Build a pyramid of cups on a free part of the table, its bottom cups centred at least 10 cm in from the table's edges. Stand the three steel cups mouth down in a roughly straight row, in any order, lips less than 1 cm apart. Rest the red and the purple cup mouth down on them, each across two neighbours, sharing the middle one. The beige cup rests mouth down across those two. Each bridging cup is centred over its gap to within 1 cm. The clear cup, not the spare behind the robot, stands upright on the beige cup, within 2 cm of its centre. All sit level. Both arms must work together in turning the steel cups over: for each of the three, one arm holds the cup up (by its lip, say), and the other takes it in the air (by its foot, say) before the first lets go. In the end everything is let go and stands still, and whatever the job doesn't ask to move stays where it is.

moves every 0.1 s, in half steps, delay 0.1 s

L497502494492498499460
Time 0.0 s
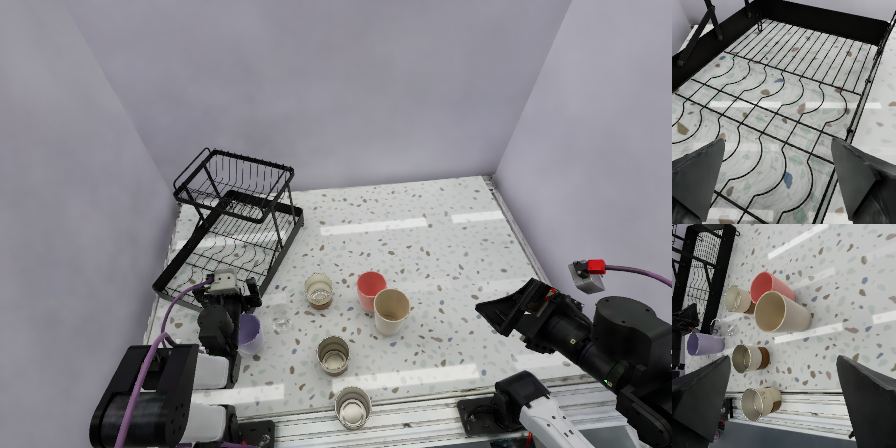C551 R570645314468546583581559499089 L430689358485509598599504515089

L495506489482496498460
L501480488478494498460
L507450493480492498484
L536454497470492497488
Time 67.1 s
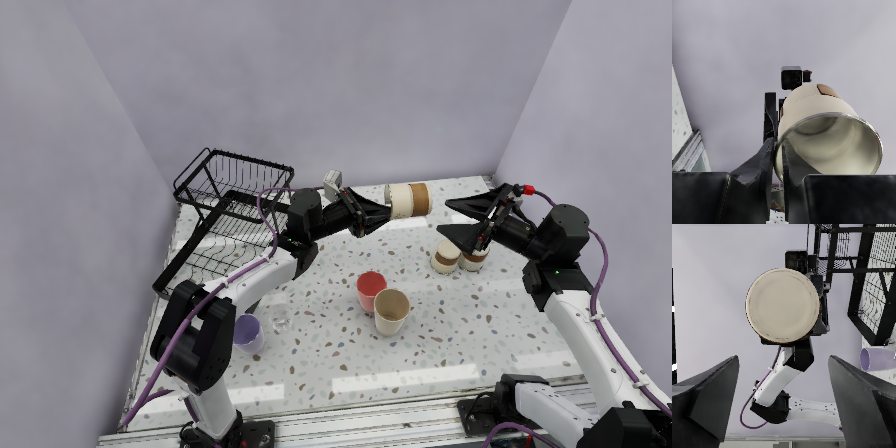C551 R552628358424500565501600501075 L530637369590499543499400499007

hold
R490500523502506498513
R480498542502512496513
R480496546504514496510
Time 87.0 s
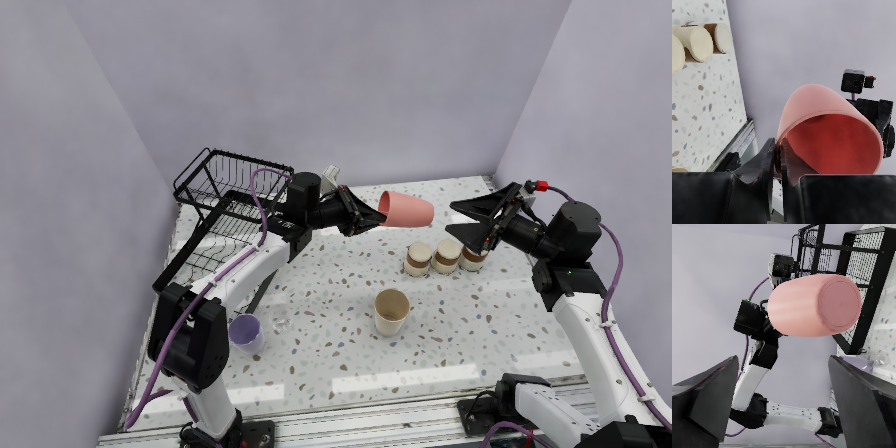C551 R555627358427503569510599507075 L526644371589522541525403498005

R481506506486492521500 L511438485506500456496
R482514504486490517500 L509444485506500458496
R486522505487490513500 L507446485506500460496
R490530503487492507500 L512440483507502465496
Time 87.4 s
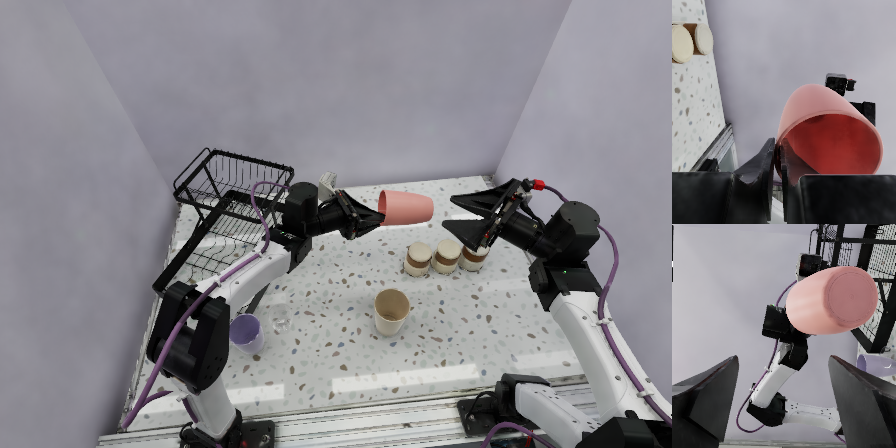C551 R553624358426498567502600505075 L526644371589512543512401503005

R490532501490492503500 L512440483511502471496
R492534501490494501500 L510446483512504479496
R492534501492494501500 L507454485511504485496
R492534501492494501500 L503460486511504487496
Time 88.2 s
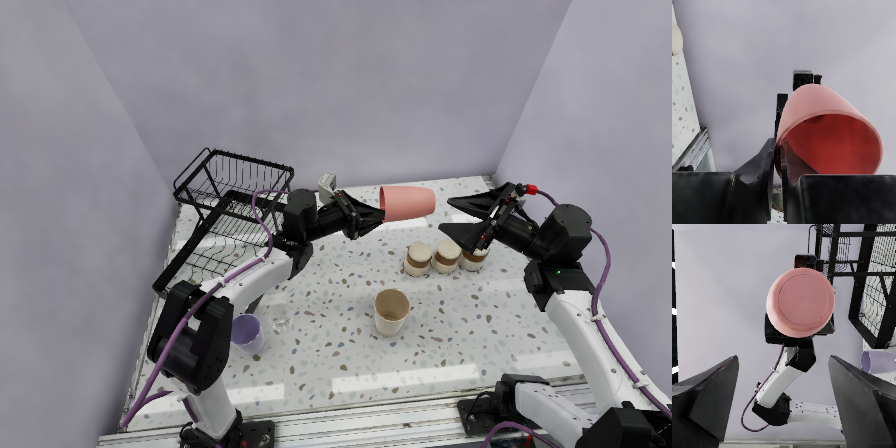C551 R552628359425500566500600500075 L527640370590502544501400502005

R498500496 L501478492507502495496
L501486494
L501494494
L500500496
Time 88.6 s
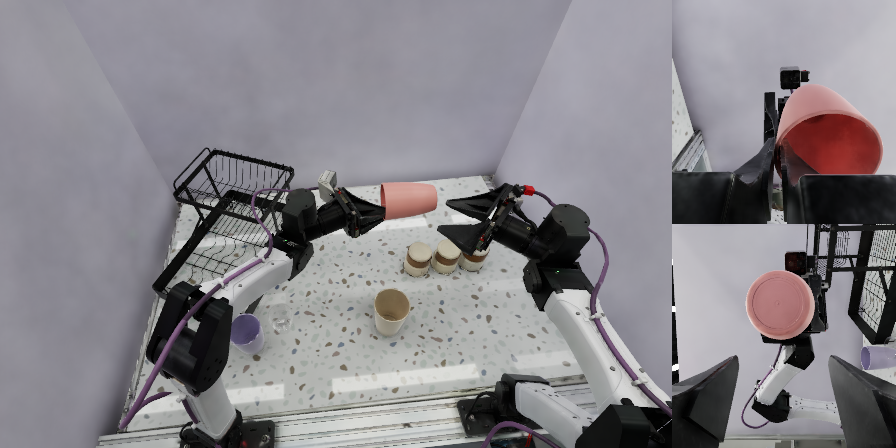C551 R552629358424500565500600500075 L527637369590498543499400498005

L500504498
L500506500
L500506500
L500506500
L500506500
L500506502
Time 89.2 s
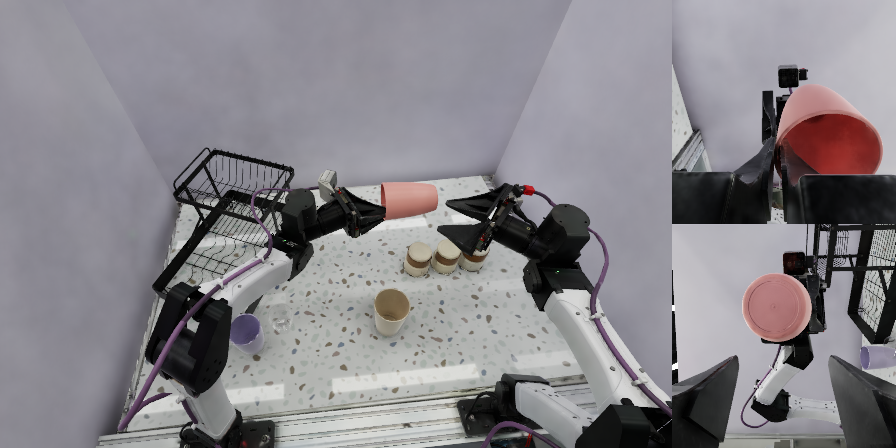C551 R552629358423500564500600500075 L527636369590498543498400498005

L500506502
L500504502
L500504502
R500496500 L500504502
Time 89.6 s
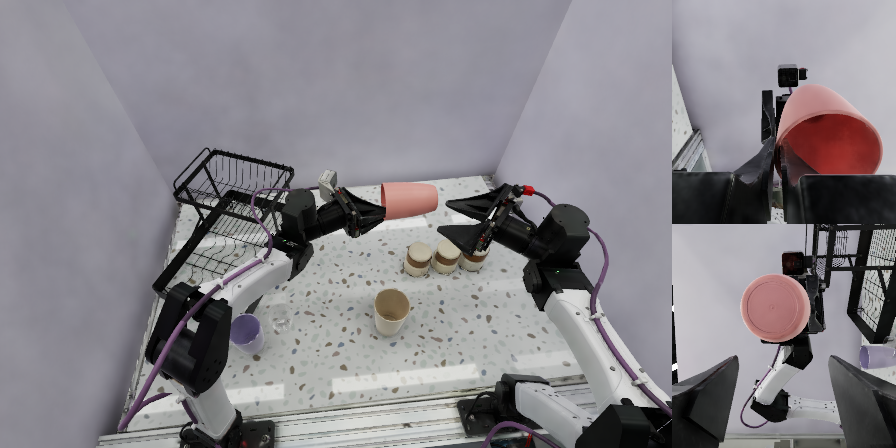C551 R552629358423500564500600500075 L527636369590498543498400498005

R500496500 L500504502
R500496500
R500494500
R500494500
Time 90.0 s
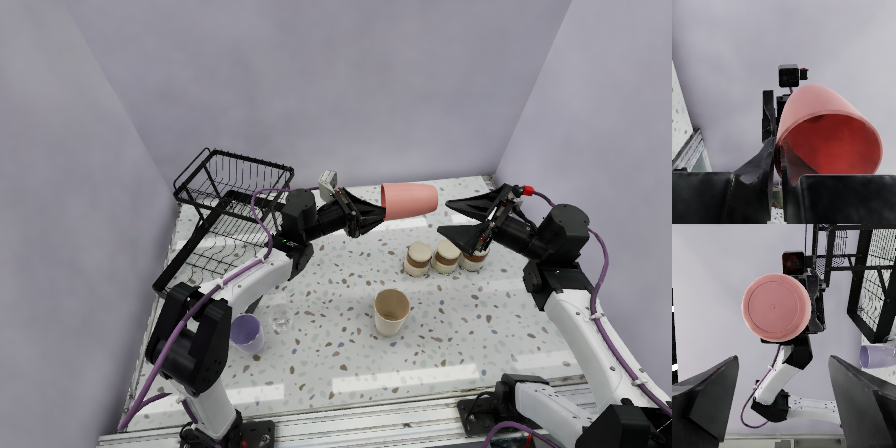C551 R552629358423501564500600500075 L527637369590498543499400499005

R500494500
R500494500
R490496523502508498513
R480496538503512494513
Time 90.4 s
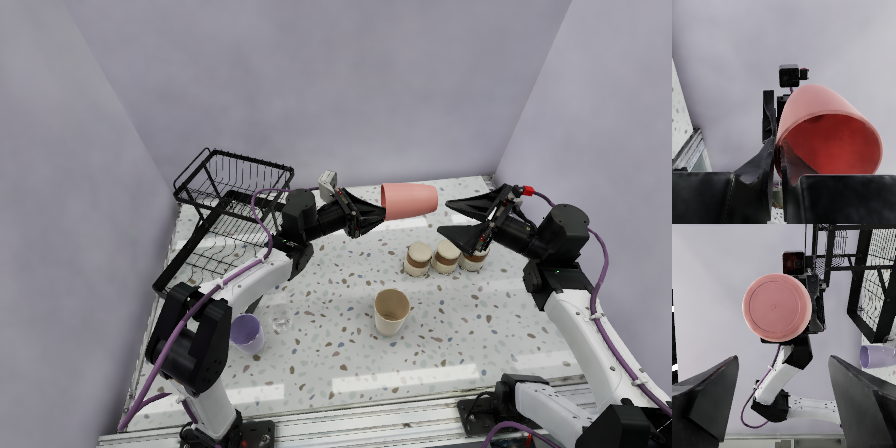C551 R552629358424501564500600499077 L527637369590499543499400499005

R473496552503516494510
R482504547501516494500
R484506539500514496500
R485502531500510498500
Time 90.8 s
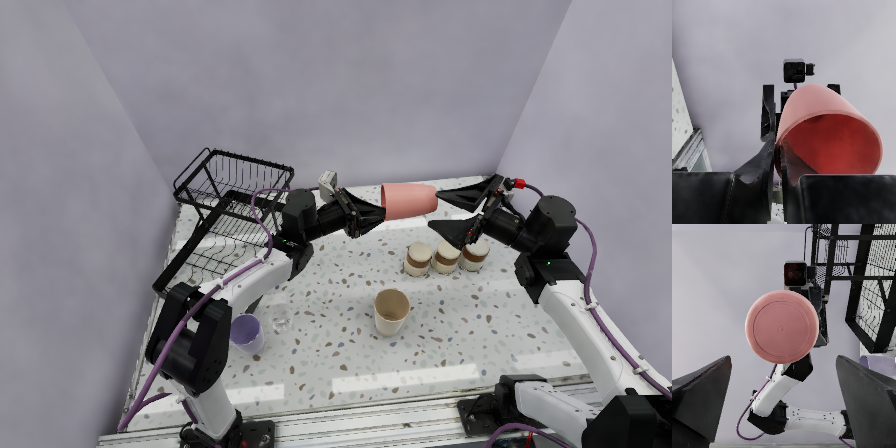C551 R548628363426502567503600501087 L527637369590499543499400499005

R480496524
R480494522500502500500
R484496519
R486496519
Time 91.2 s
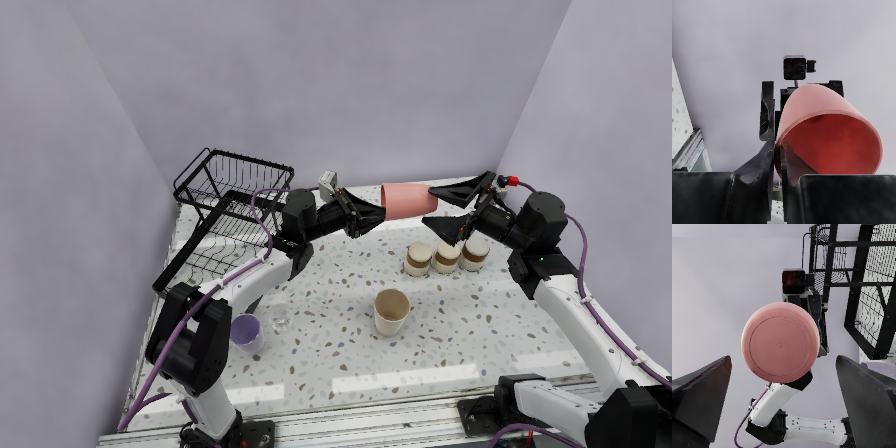C551 R544628366426502567503600500087 L527637369590499543499400499005

R484498517
R483496514500500500500
R487496513
R493496511
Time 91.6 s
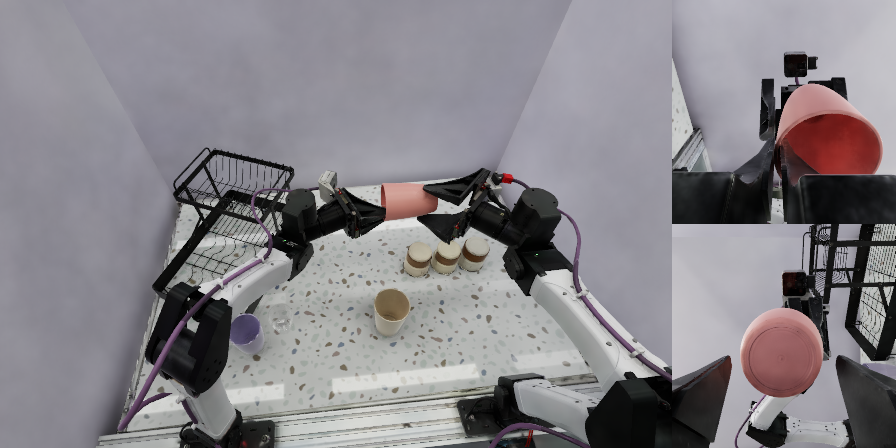C551 R542628367426503567503600500087 L527637369590499543499400499005

R497500510
R497500508
R497500508
R497500506
R497500506
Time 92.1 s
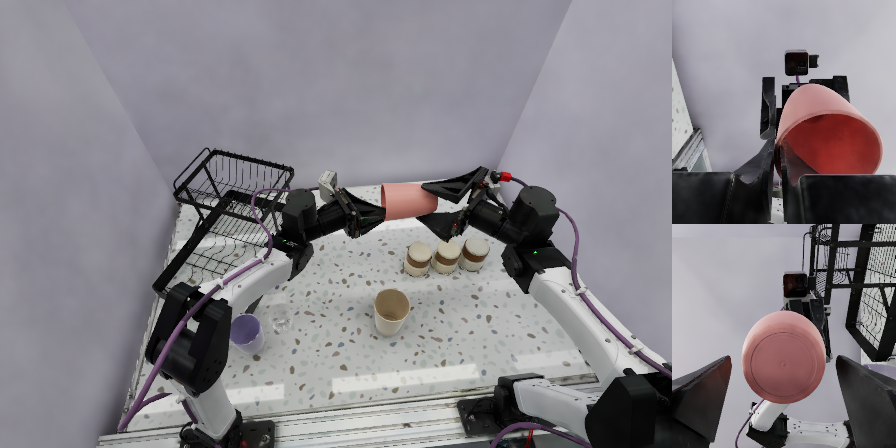C551 R542628368426503567504600499087 L527637369590499543499400499005

R498498504
hold
hold
R500496500
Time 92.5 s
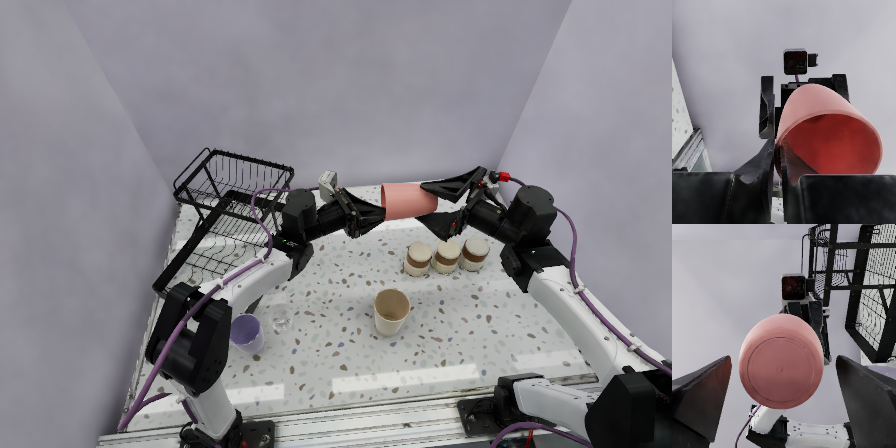C551 R542628368426503568504600499087 L527637369590499543499400499005

hold
hold
hold
hold
R500498498502500500460
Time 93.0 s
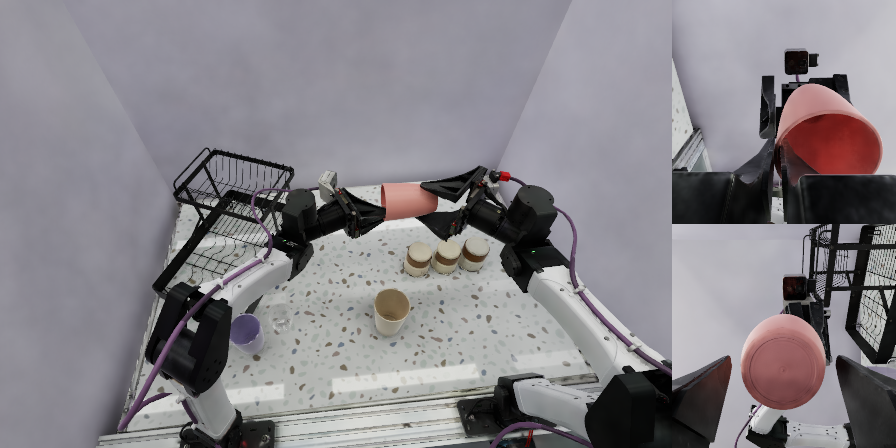C551 R542628368426503568504600500087 L527637369590499543499400499005

R500500498500500500460
R500500498500500500460
R500500498500500500460
R500500498500500500460
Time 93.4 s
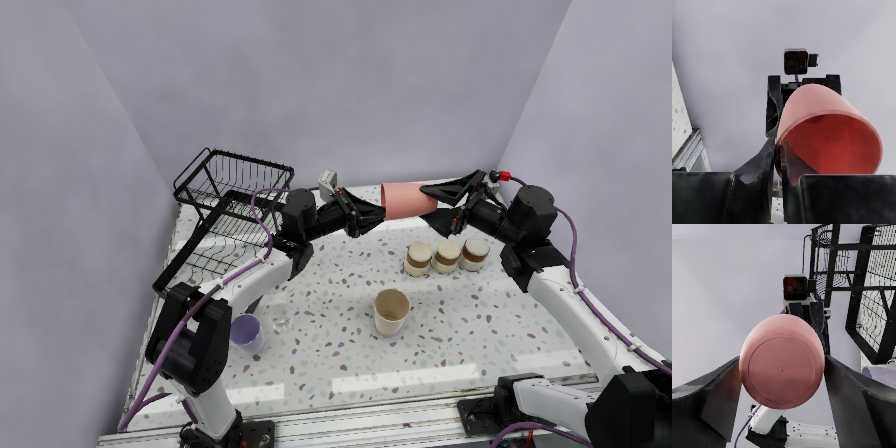C551 R542628368426503568504600500066 L527636369590498543499400499005

R500500498500500500460
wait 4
R499500494500496500490 L500502496502504502530
R495502488500492500490 L501502490502508502530
R509504489498492500490 L485510489500506504527
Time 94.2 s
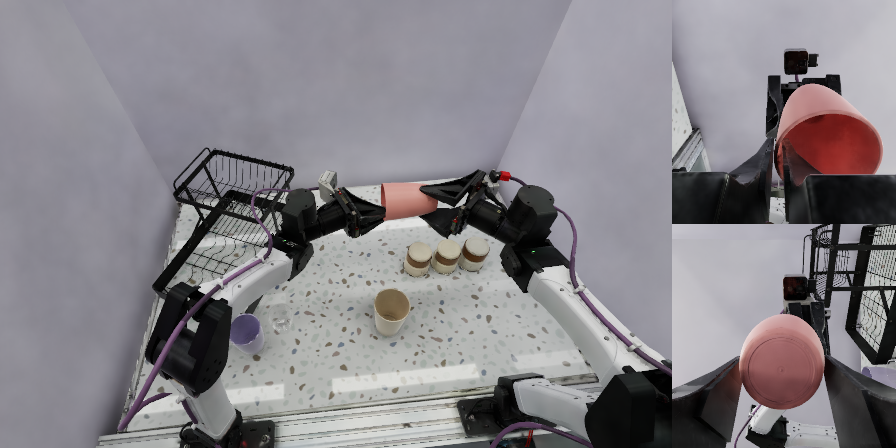C551 R542628368426503568504600500066 L527636368591498542499400499020

R525508490496492500490 L471520489497506508500
R539516495496494496490 L455528488497504512500
R548524500497496490490 L437536484495502516500
R546548504496496476490 L427546467493504530500
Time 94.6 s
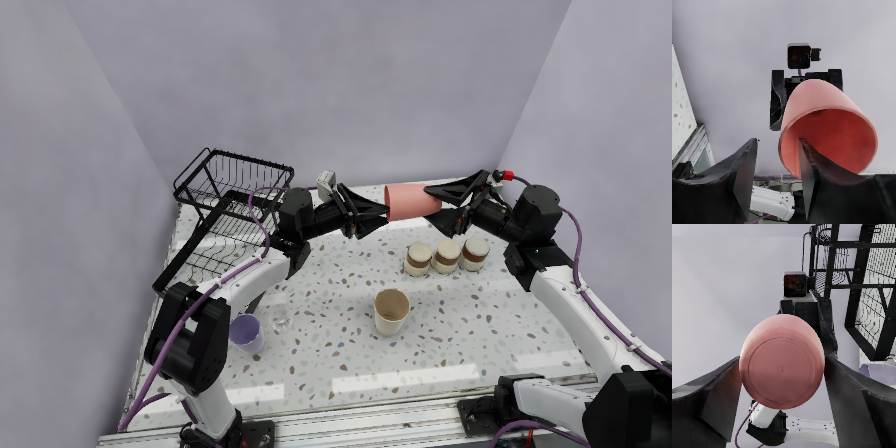C551 R545628368426503567504600500066 L524638368591500541501400499034

R542568506497496464490 L424550449494508540500
R530560505497494468490 L442544449495510536500
R533570509497496462490 L439556442494510542500
R539576514498498458490 L435570442492508547500
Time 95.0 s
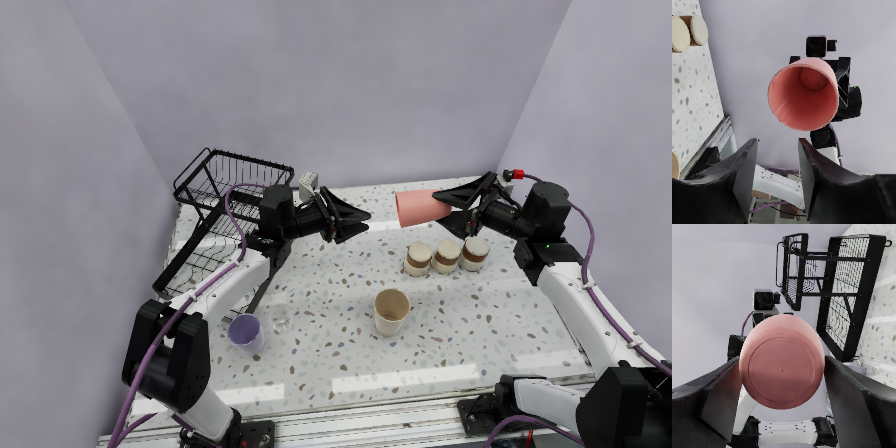C551 R551635370428514568520598501066 L514640364590513540516401497034

R535564511497498464490 L442568451490506541500
R541568514498498460490 L435560446492508545500
R543572516498500456490 L431554443496510548500
R541560516499500462490 L438544450496508540500
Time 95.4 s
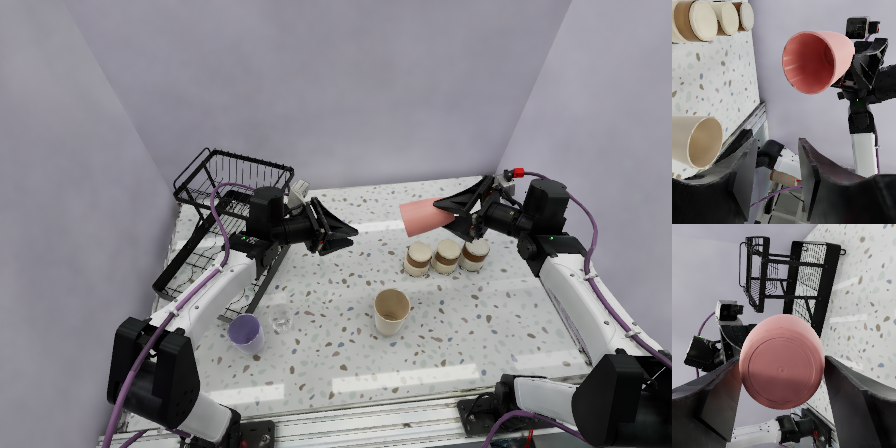C551 R556643372431527568538592503066 L506649359586533538536407500034

R545564516500500458490 L430542447500508544500
R547564514500500454490 L425544445500508548500
R541552512499500462490 L436538454500506542500
R545554512498500458490 L428540453500506546500
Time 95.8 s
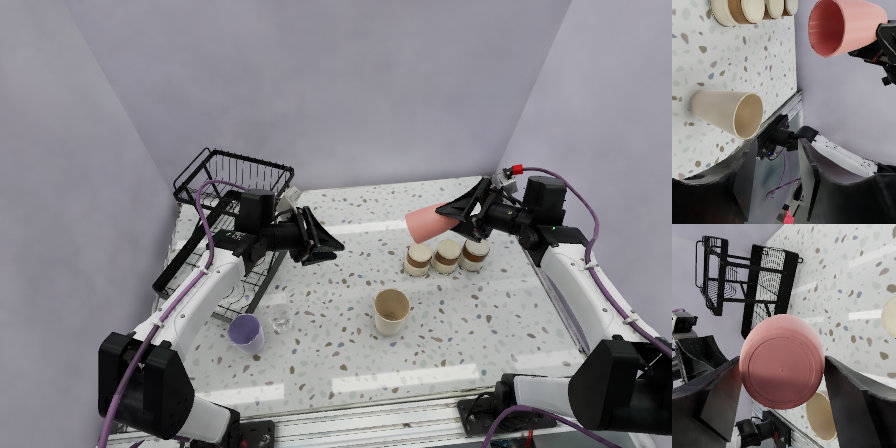C551 R561651375438538568556582505066 L497654354580549536553415497034

R549556513498500456490 L422544449501506550500
R543546512497500464490 L434536456500506540500
R547546512498500460490 L428536451500506544500
R549546513498500458490 L425540447500506546500
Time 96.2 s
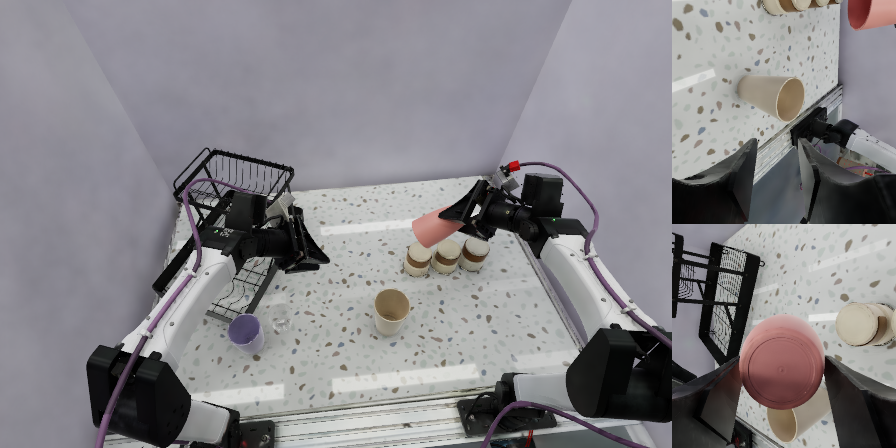C551 R565657377446548569571571506066 L488659349570562535568427494034

R541536510497500464490 L436532454498506540500
R545536512498500460490 L428534451500506544500
R547538512498500458490 L420538449500506548500
R539530510497500464490 L432534456498506540500
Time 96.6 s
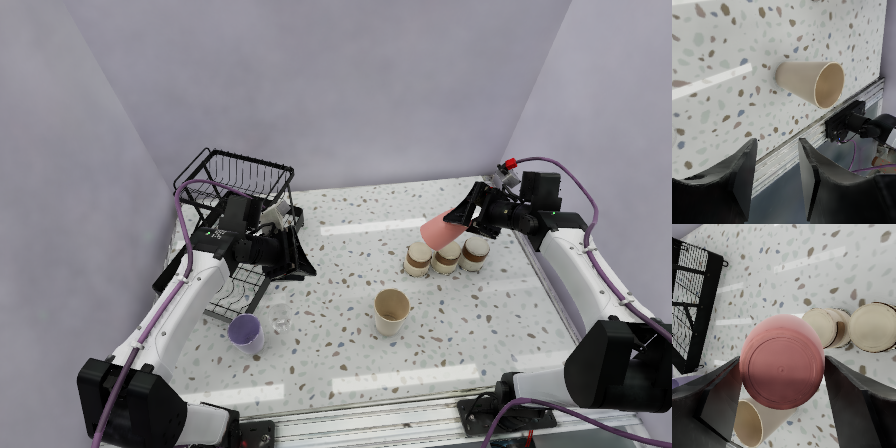C551 R570660379455556570581558507066 L481662345559573535579440491034

R543530512498500460490 L424536451498506544500
R547528512498500456490 L419544444496506548500
R537522509497500466490 L432542452494504540500
R539522510497498462490 L425548443492504545500
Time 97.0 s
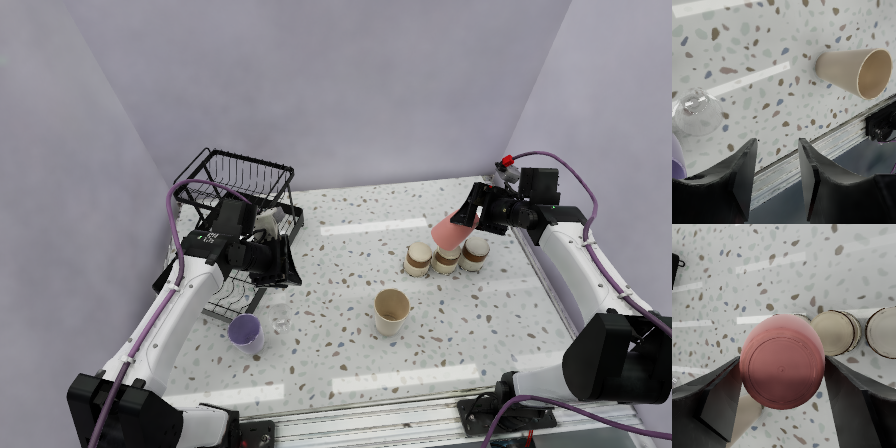C551 R577663382468563571592538508066 L472665341544582537590458486034

R541522510498500458490 L417556438491504549500
R533518509497498464490 L431554445490502541500
R535510517501500462490 L427552441490504543500
R536504521503500464490 L430548447490504543500
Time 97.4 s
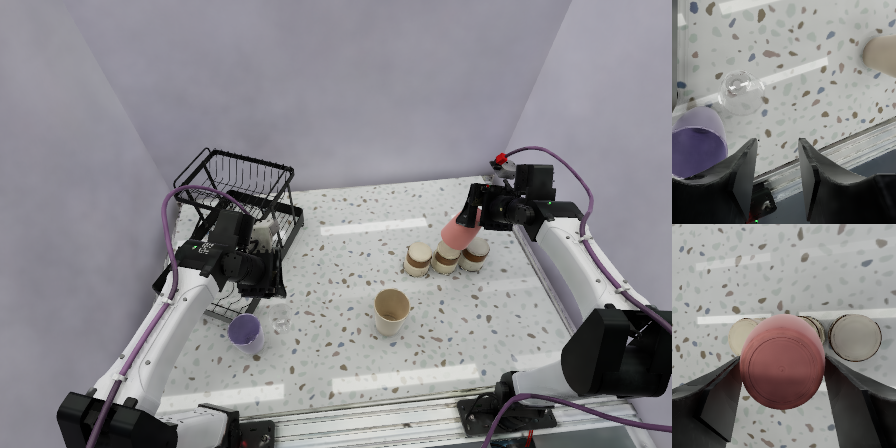C551 R582665384479566572597521508066 L463669337529588538596475484034

R536500525505500464490 L434548448490504541500
R530510519503500468490 L440550448491504537500
R525518512500500474490 L448546453493502532500
R519522510498500480490 L456544458493502528500
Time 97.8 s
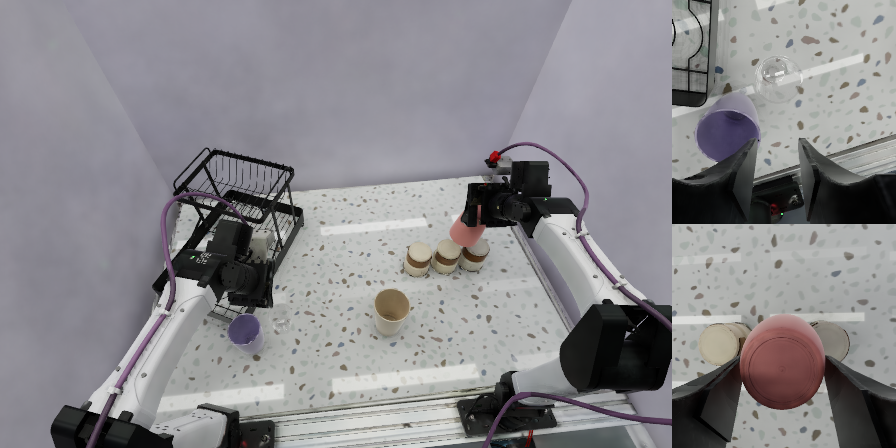C551 R585665386488567573599508509066 L456673333517591538598489484034

R515522507497500484490 L465536467494502524500
R510528503497500490490 L476534474492502517500
R506530501497500494490 L484532476493502511500
R502534498494500497490 L488534475491502507500
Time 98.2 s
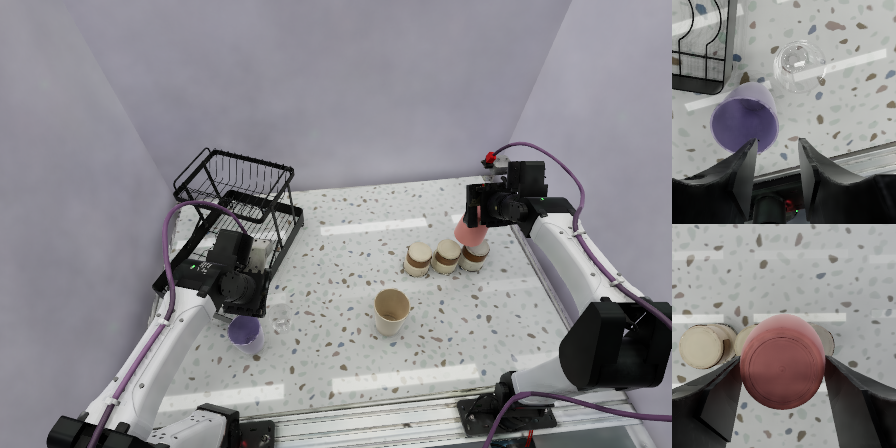C551 R587665387493567573600500510066 L452676330509592538599497483034

R501542494492500499490 L490534475491502507500
R501548490490500499490 L492532475491502505500
R499546490492500499490 L492528479491502505500
R499540492492500499490 L494524481493502505500
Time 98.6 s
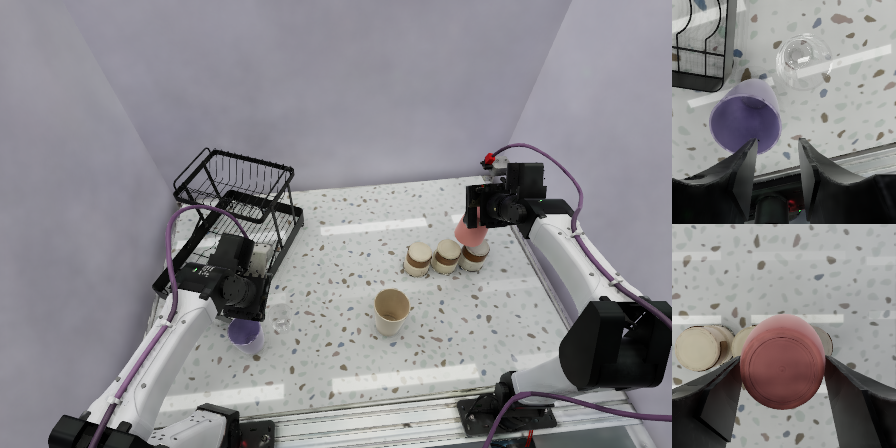C551 R588667387493568573600499510066 L452679329508593536598498483034

R499530494494500499490 L494520481494500503500
R500526496 L494518481494500503500
R500526496494500501490 L494518481494500503500
R501526494494500501490 L494518481494500503500
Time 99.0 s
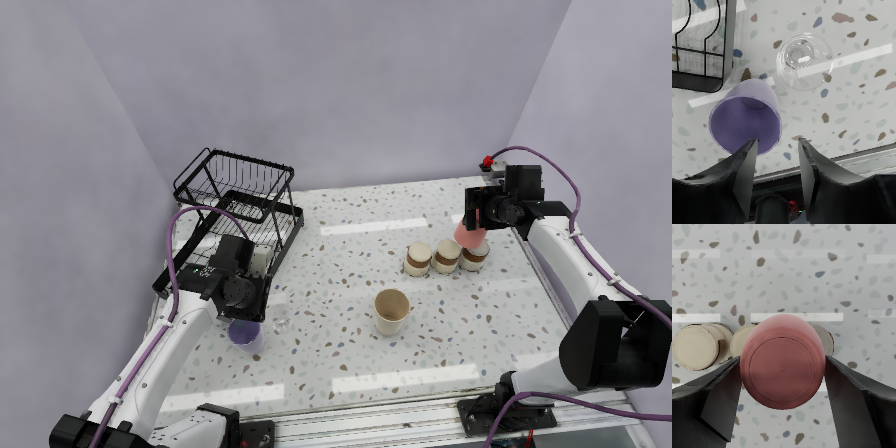C551 R588668387494568573600499510066 L452680329508593536598498482034

R501524494494500501490 L495516484494500503500
R500520496 L497510490
R500510498 L499504494
L499502494
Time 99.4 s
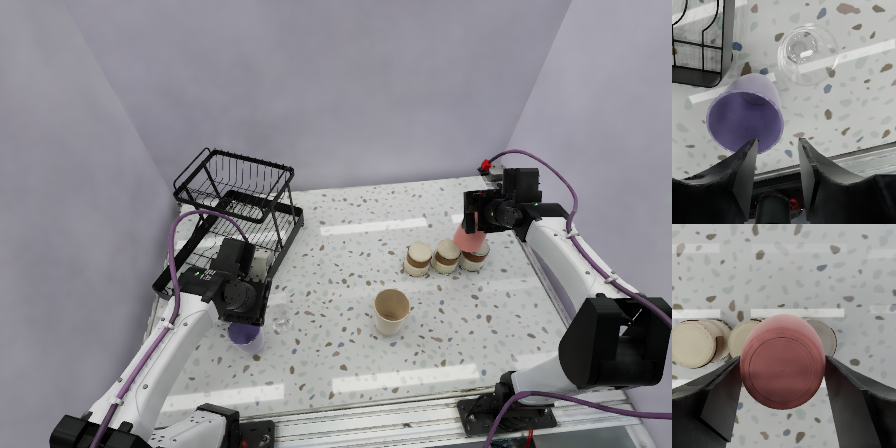C551 R588671386494570571600499510066 L451681327507594534598499482034

L498502496
L498502496
L500500496
L500500496
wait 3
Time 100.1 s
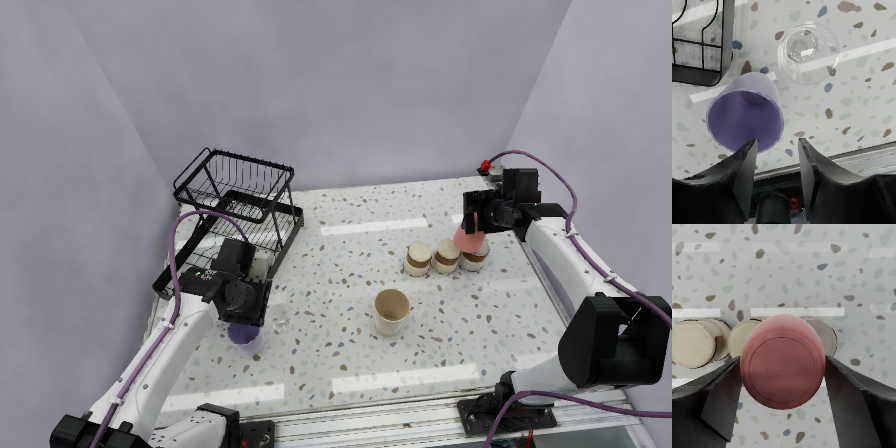C551 R588671386494570571600499510066 L451682327507594534598499482034

hold
hold
hold
hold
R498506502500500500507 L505516511504498498500
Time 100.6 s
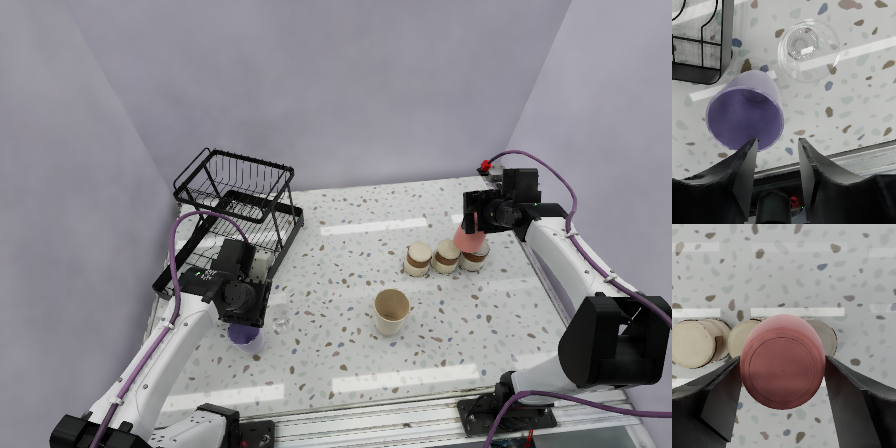C551 R588671386494570571600499510066 L451682327507594533598499482034

R498512502502498502500 L510532519508496497500
R498518502 L510548517508496497500
R498522502 L513550515508496497500
R494512503 L510530519510496497500
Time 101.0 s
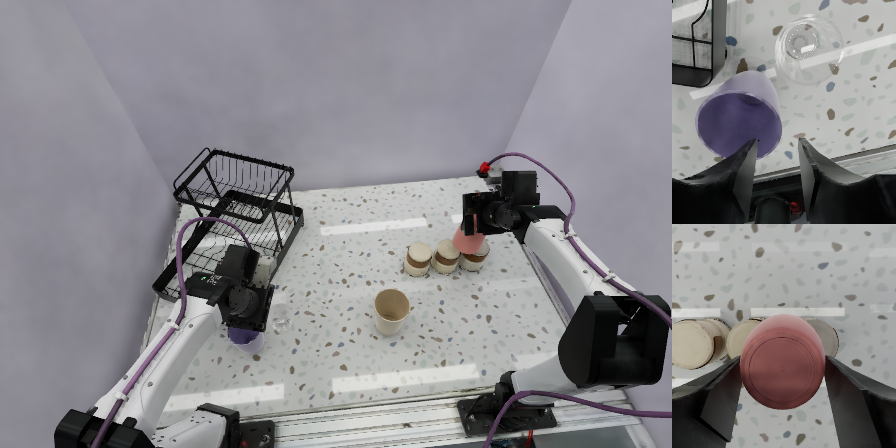C551 R587674386493570571599499510067 L451687326506595532598499482034

R495510506502498502500 L508524521510498497500
R495510506 L506522521510498497500
R498512504 L505522516508500499500
R496514502 L503522512
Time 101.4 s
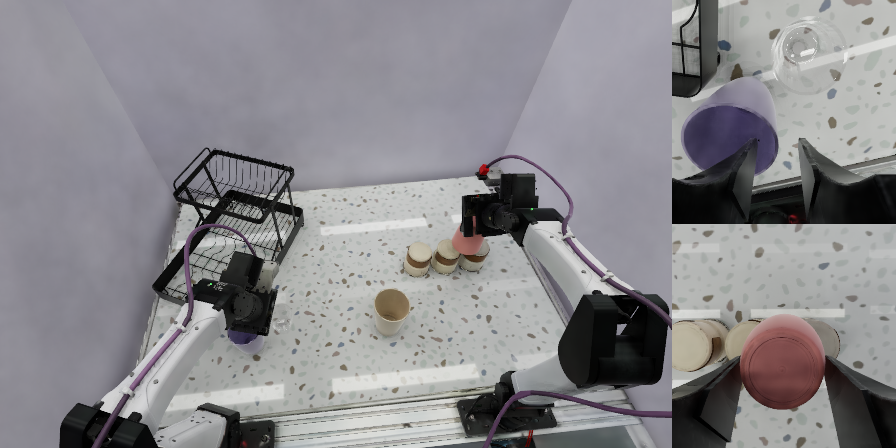C551 R587675387493569572599499510067 L452693326507594532598499482034

R496514502 L503518512506500499500
R496516502 L501518510504498498500
R496514502 L501514510
R498516502498500502500 L501514510
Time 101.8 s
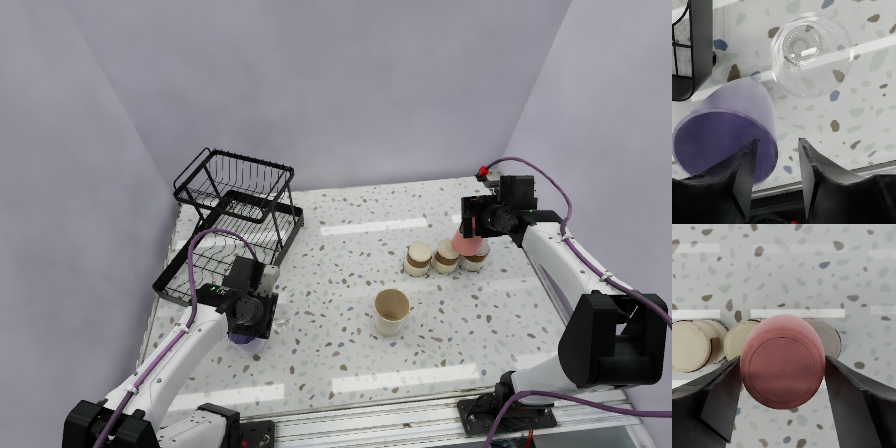C551 R587676387493569572599499510067 L452695325507594532598499481034

R498518502 L501516508502498500500
R498518500 L501514508
R498518500 L501508510
R498514500 L501506510
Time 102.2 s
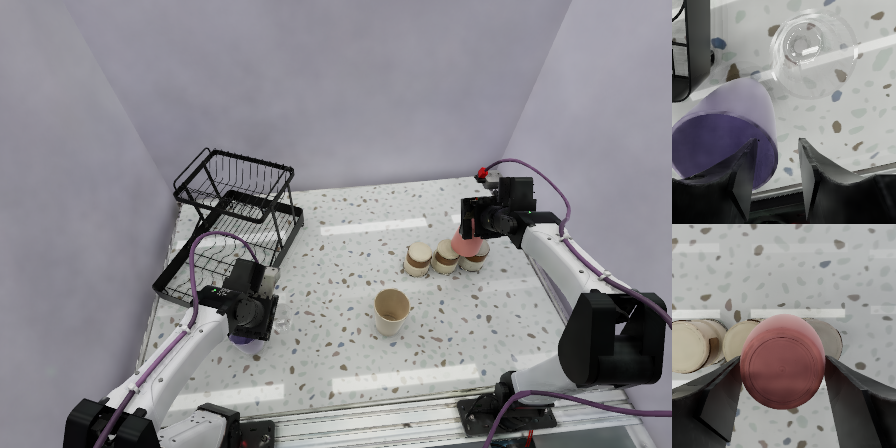C551 R587677386493570572599499510067 L452696325506594532598500481034

R498510502 L501506510
R498510502 L501506510
R498508502 L501506510
R498508502 L501506508
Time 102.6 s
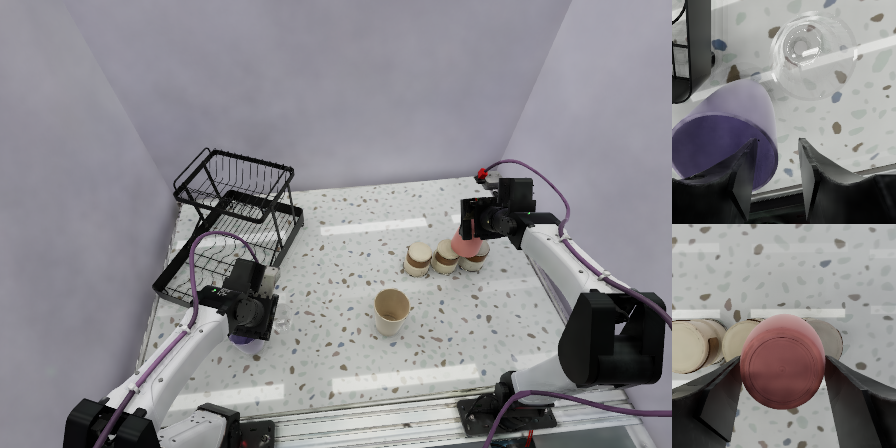C551 R587677387493569572599499510067 L452696325506594533598500481034

R498508500 L499506506
R498506500 L500504502
R498504498
R498504498
